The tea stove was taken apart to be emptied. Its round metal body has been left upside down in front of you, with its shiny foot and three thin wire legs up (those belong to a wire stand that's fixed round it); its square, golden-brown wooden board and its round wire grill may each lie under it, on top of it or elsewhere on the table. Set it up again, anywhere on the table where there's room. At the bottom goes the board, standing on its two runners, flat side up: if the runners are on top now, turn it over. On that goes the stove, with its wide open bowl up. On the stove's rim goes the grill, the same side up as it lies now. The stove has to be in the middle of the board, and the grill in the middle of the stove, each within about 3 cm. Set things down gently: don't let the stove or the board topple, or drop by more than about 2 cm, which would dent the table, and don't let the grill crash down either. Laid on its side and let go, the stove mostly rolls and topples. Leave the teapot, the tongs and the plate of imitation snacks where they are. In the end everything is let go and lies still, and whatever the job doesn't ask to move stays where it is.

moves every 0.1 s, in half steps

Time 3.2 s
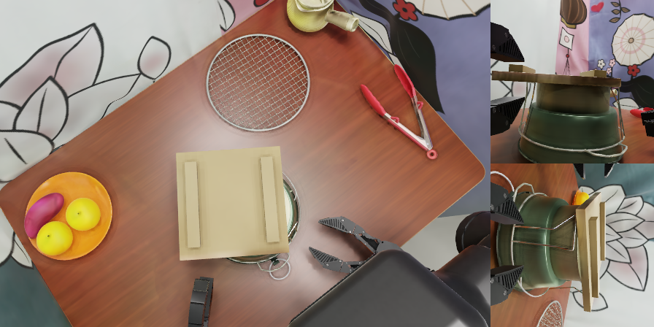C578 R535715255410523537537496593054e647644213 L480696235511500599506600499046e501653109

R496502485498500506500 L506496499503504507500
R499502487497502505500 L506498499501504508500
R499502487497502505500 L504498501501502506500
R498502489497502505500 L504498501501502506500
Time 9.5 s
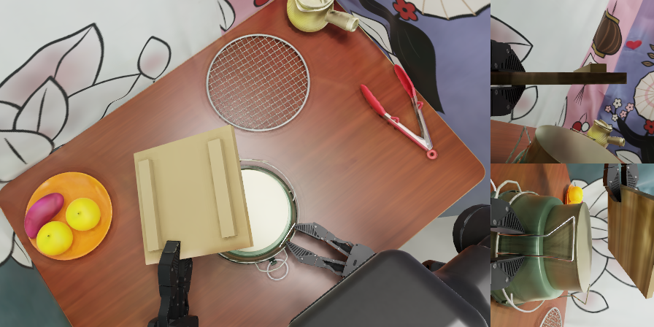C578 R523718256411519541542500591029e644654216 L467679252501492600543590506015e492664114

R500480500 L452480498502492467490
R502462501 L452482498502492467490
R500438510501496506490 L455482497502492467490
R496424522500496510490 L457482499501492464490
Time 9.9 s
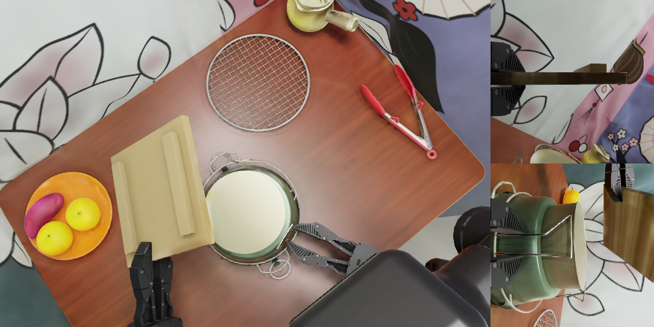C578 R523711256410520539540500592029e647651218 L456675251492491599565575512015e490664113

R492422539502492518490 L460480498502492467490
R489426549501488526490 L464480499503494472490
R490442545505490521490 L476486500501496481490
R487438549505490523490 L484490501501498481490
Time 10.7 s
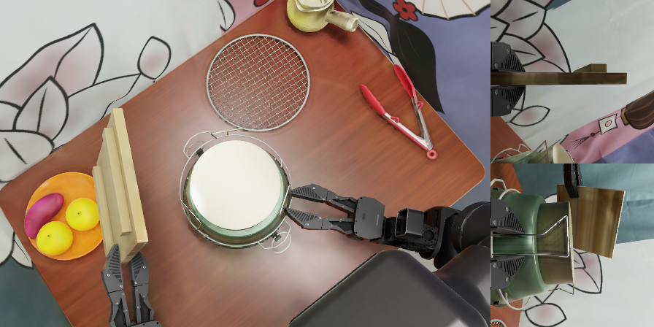C578 R519693273403495522521509597029e650657239 L447671251483495598588544518015e490661112

R490438555506488526490e490528552 L516502499499504477490
R490438552506488526490e484530550 L518504498499504477490
R491436557503488527490 L521508498499506474490
R492438553503490527490 L518506498498506479490
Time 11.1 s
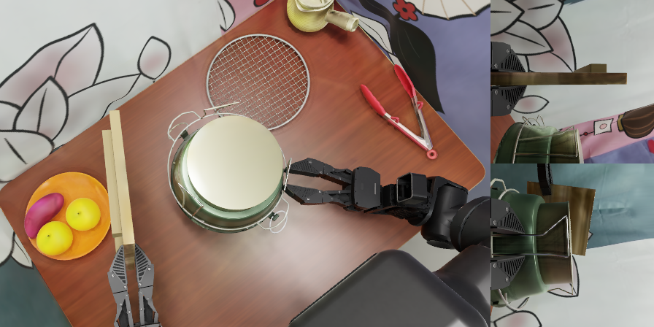C578 R517683283403479512510510599029e647662250 L449672250484499599595527516015e490659111

R491440550504488525490 L520506500499504477490
R490438555503486527490 L521504498499504474490
R493438554504490525490 L521506498499506477490
R492440553506490526490 L520504497499506477490
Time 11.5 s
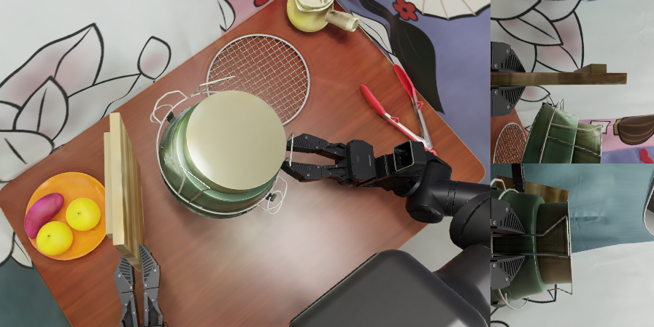C578 R516675291407465502498510599029e642667260 L452674250486503599599509514015e491656110

R491440557503486527490 L521506498499506474490
R492440556504490525490 L521504498500506480490
R493440554504490525490e461528534 L520502497501506478490
R494440557503488527490 L521504498500506473490
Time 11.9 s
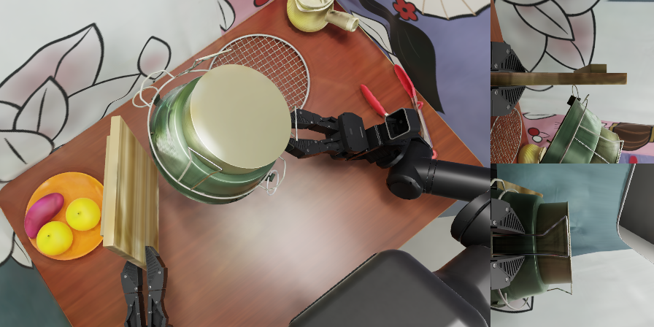C578 R514666300414450491486508599029e635673268 L455676249489506599599490511015e491654108

R494444557503492524490 L520504500498506479490
R492444556503490524490 L521502498499506477490
R491442557501488526490 L520502497501506474490
R492444556501492523490 L518502498500504480490
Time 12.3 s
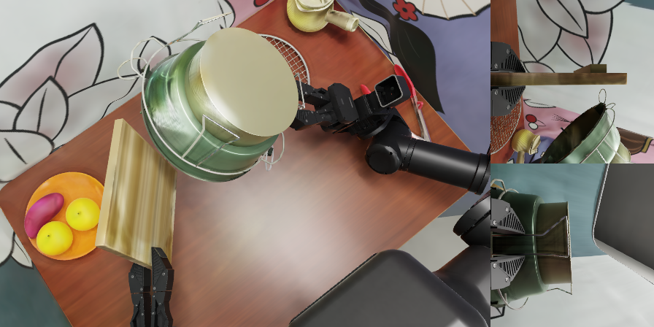C578 R513657310424438483475504597029e626678275 L458677249493509599596472509015e490652107

R492450549502492521490 L521504498499506474490
R494452550502490521490 L525504496499506467490
R495462538500496514490 L535512493499506467490
R498478520500502507490 L542518493498506464490
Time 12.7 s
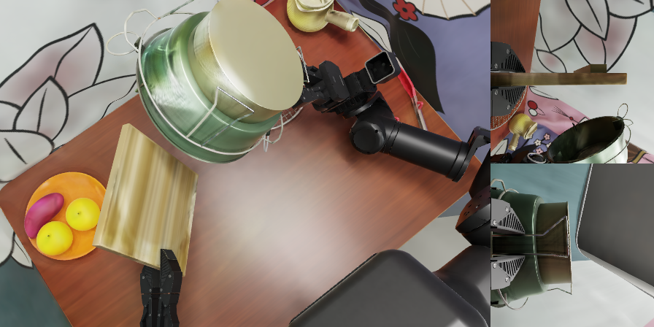C578 R511651316432430478469500595029e618681279 L463680248498512599586450508015e490649106

R500490510 L553528491497506463490
R501490508 L560532489496506465490
R501490508 L564536487494506464490e499482494
R503490510 L564538487494506464490e498484496
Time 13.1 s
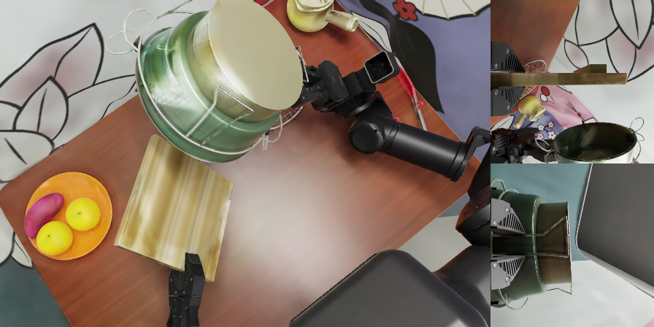C578 R511650317432430478470500595029e618681279 L475687245505516599570429508015e491646105

R503492507 L539522491498504479490
R502494504 L539520491498504479490
R500496503 L551528490495504469490
R500496503 L540522492496504478490
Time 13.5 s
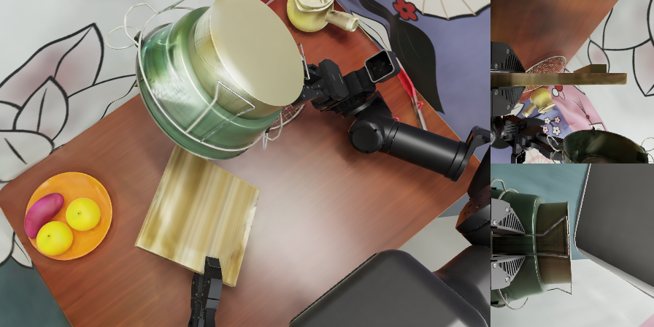C578 R511650317432430479470500595029e618681279 L483693243510519598555417510015e491645105

L540520492498502479490
L553528488498504469490
L540520492498504479490
L537520492498502479490
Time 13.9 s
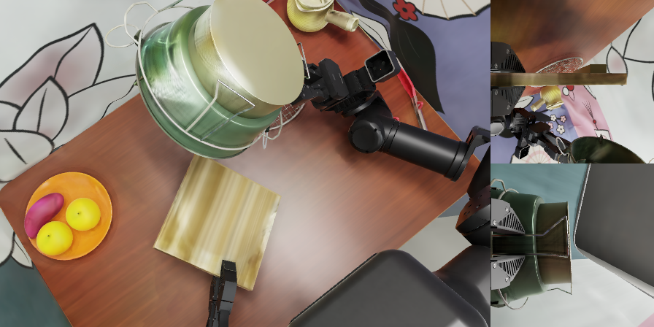C578 R511650318432429479470500595029e618681280 L491699242514520597540409513015e492645105

L547524492498502472490
L539520494498504479490
L530514497500502483490
L531516495498502482490
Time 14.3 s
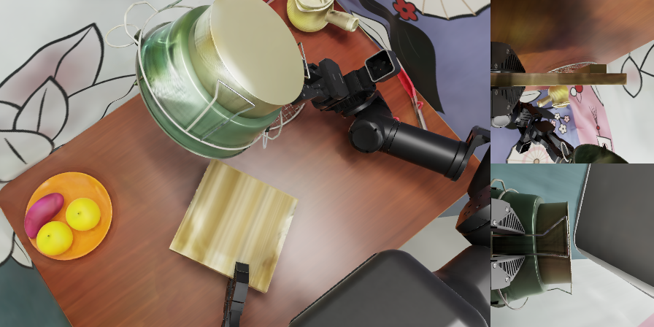C578 R511649318432430479470500595029e618681280 L499704240518520596525404515015e493646106

L535516493498504482490
L525510496500502486490
L516504499501502491490
L513502499502502494490
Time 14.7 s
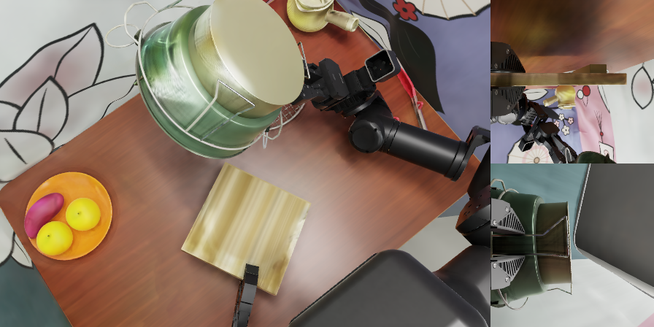C578 R511649318432430479470500595029e618681280 L503707239521521596516403517015e493647106

L513502499502500494490
L514502498501502491490
L513500499503502492490
L511502498503502495490
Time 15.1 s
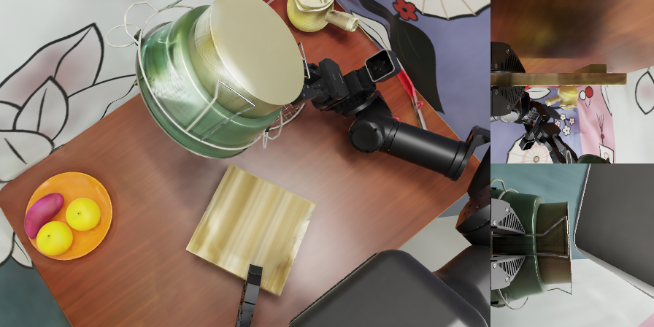C578 R511649318432430479470500595029e618681280 L505708239523520595512402518015e493648106

L513502499502500494490
L510500500502500494490
L507498500
L503496500
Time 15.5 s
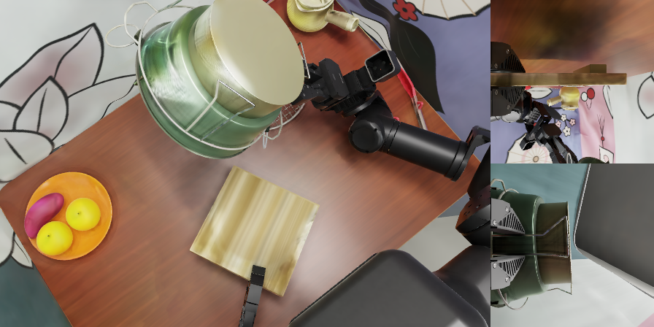C578 R511649318432430479470500595029e618681280 L507710238523520595509402519015e494649106

L502494501
L502494501
L502494501
L502494501
L502496501
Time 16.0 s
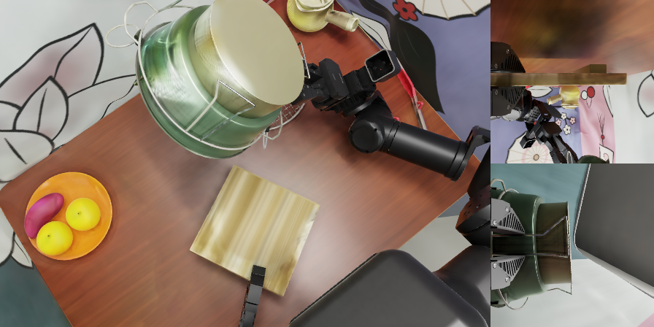C578 R511649318432430479470500595029e618681280 L507709238524519595508402518015e494649106

hold
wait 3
R498498499 L500508500
R498496499498500503490 L500516500
R495490497496498509490 L500524500
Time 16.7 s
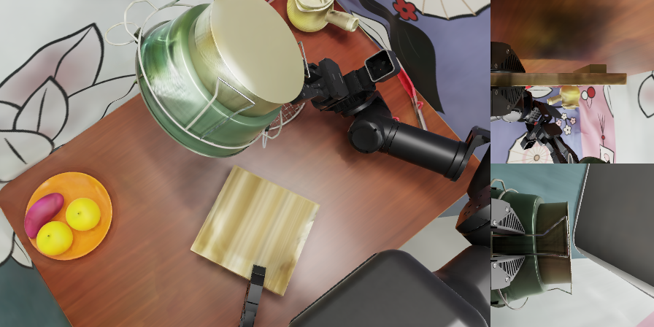C578 R511649318433428480470501595029e617682279 L507711238524519595509402517015e494650107

R490482493494498515490 L498528499
R487478491494498518490 L497528500498500499490
R487476491494496523490 L499526502
R484474491493496524490 L499522502
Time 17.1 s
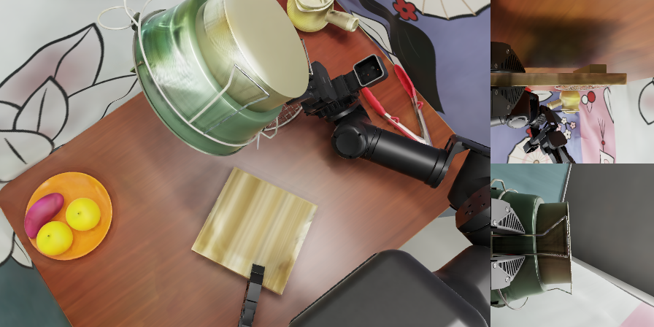C578 R510645316443420482469500595029e610685277 L507716238524519595508402518015e494653108

R481474492491498523490 L500518500
R486484492495498514490 L500510500
R489488492496496512490 L500506500
R490486493496496512490 L500506500
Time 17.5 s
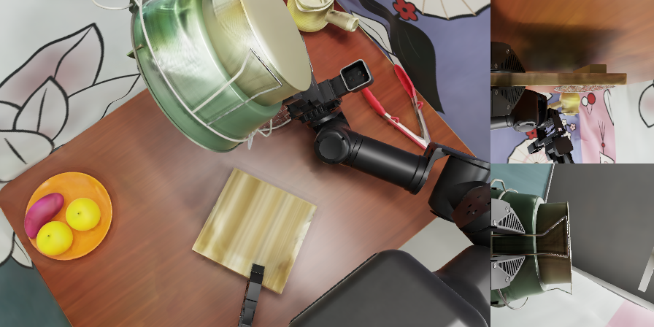C578 R508640316455412485467501595029e601689275 L507718238524519595508402518015e495655109

R489486492496498512490 L500506500
R490492493497498508490
R492494494497498508490 L500502500
R492494494497498508490 L500504500
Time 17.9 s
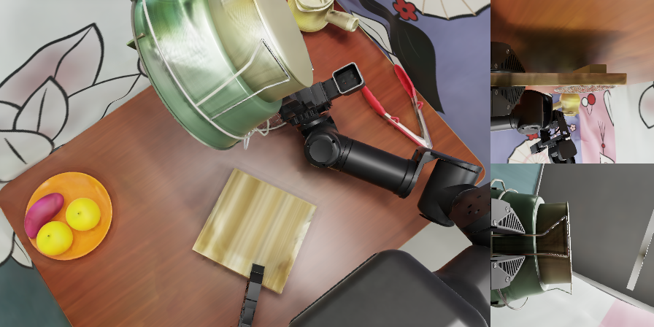C578 R507637315461409487467501594029e597691273 L507719238524519595508402518015e495656109

R490492493497498508490 L500504500
R490494493498498506490
R490494493499498504490
R492496494499498504490
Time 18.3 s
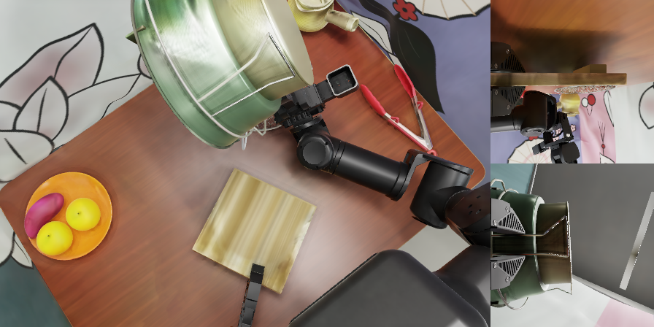C578 R506636315465407488467501594029e593692273 L507720238524519595508402518015e495656109

R493498495
R495500494
R496502495
R496502495
R496502495
R496502495
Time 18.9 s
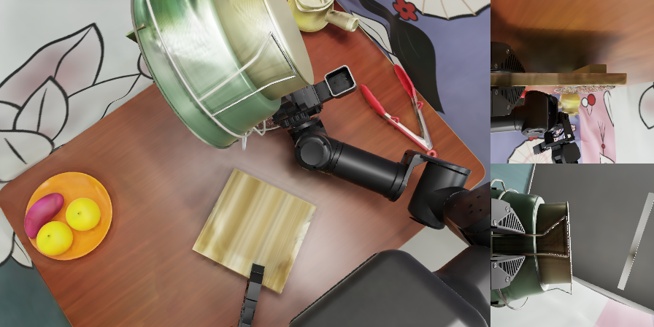C578 R505635314466407488466501594029e592692272 L507720238524519595508402518015e495656109

R497502498
hold
hold
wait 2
L500506503490500500532
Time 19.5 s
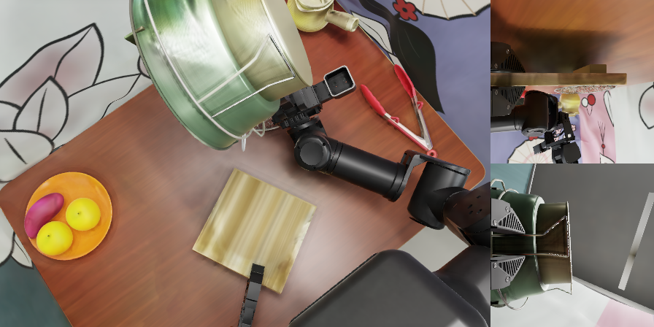C578 R505636314466407488466501594029e592692272 L507720239524520595508402519017e495656109

L501512506480500503532
L501516506472500505527
L501518506468500507510
L503516507468500507500
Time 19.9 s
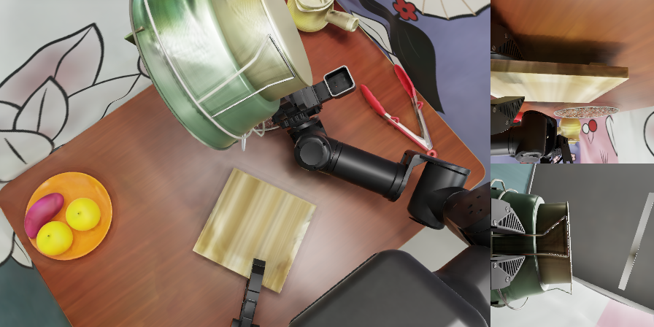C578 R505636314466407488466501594029e592692272 L507724240522540589512409539045e496654109

L503516507467498506500
L502514504469498505500
L500508503475500504500
L497506488486500502500
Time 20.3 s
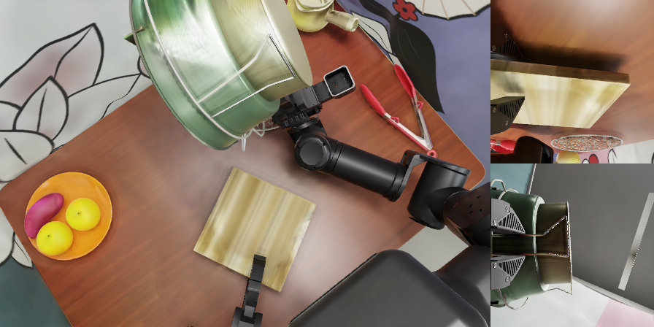C578 R505636314466407488466501594029e592692272 L507726240520558579515418556045e497655109

L494500478494500501500
L490506463494500501500
L489502460
L490492456
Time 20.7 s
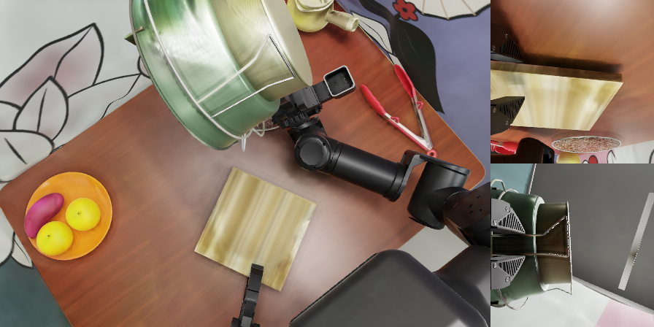C578 R505636314466407488466501594029e592692272 L505725235520559578515419557046e495648106

L488478455501498498500
L490450466510496493500
L493432475514496488500
L489426509519494484500
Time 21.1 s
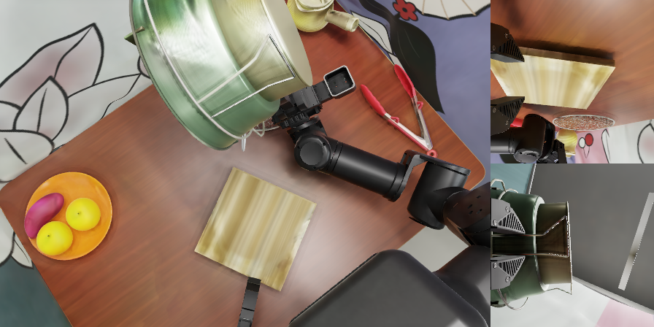C578 R505636314466407488466501594029e592692272 L504712231522548585507412548046e492637103

L486426537523494482500
L482430566523494482500
L479436584521494481500
L481434592523494482500
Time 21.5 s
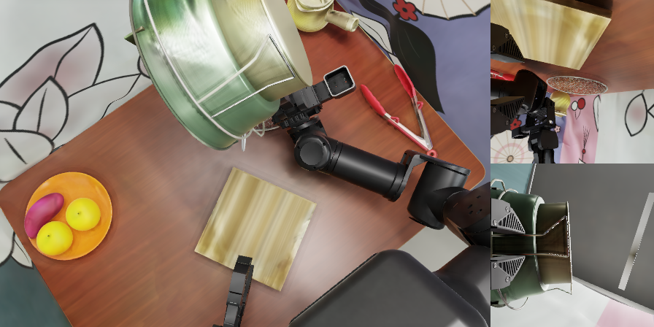C578 R505636314466407488466501594029e592692272 L500699243522532592492406534046e489643105

L481434592523494482500
L481434592522492479500
L479436591521492481500e522606558
L479436591523492482500
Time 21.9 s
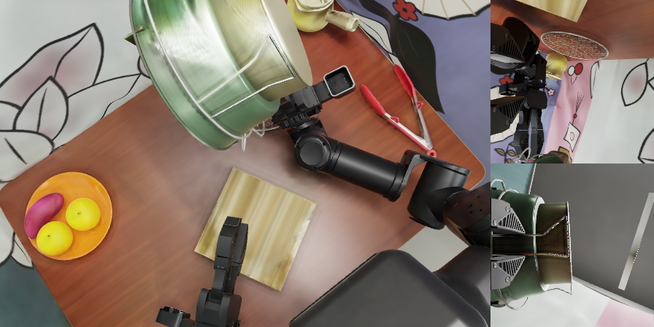C578 R505636314466407488466501594029e592692272 L496682264520510598475404515046e492666116

L478434592524492480500
L480436594522492479500
L480436594522492479500
L481436592522494479500
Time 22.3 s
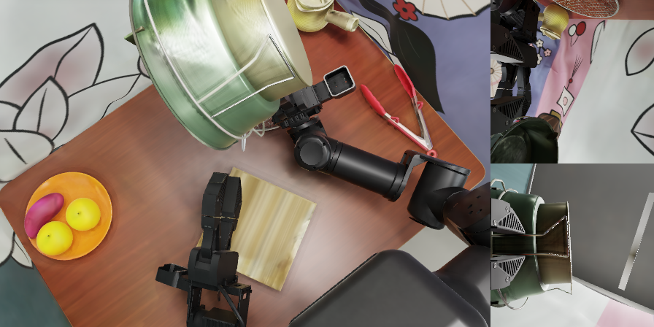C578 R505636314466407488466501594029e592692272 L491668283514490599459409496046e497685135

L481438592521494481500
L481438592521492481500
L484438592521494478500e481546612
L486450578518496481500e464534595
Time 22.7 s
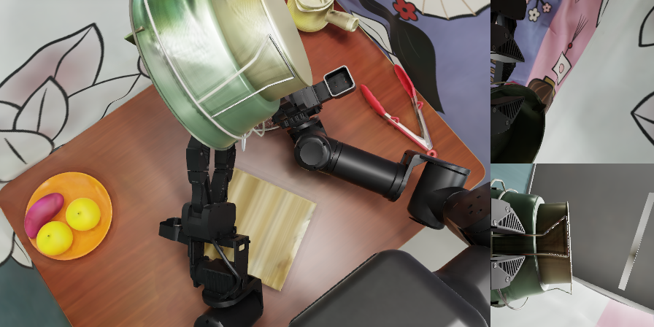C578 R505636314466407488466501594029e592692272 L487654301505472596447418478046e499696156

L494458567514496488500
L496482539505498493500
L501500513e485504511
L500512503e482500497
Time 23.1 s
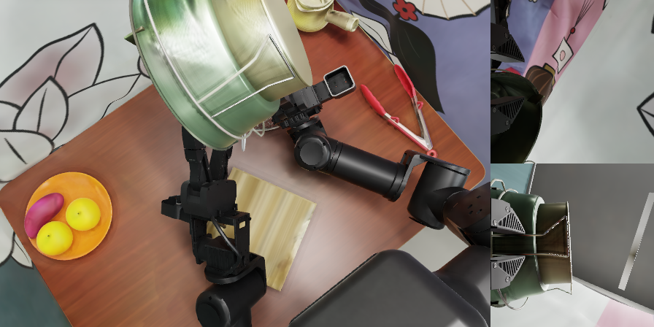C578 R505636314466407488466501594029e592692272 L486649307502467594444422474046e497698165

L503510502
L502508501
L499508502
L499508502
